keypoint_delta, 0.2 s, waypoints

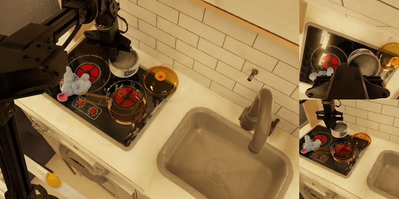R -85 534 414, 0 100 0, 97 0 -25, 6. Camera 601, 0 87 49, 100 0 0

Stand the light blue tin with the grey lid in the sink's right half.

R554491430504501502493501504
